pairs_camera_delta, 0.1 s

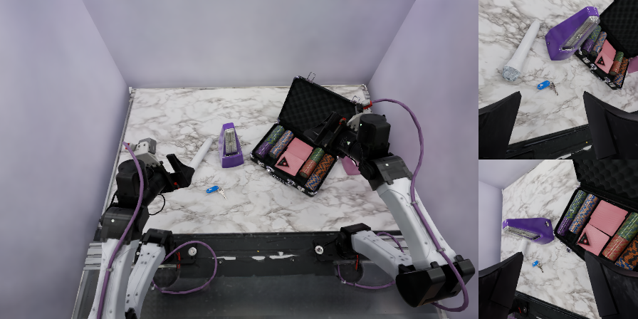R 243 -70 814, -37 -49 79, 79 29 55, 84. L -181 36 787, 29 -52 80, 88 -18 -43, 84. Camera 941, 0 -50 -87

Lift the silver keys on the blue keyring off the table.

L: position x=+6 y=+2 z=+6 rotation rx=+0.7 ry=-0.1 rz=+6.9 grip=-39
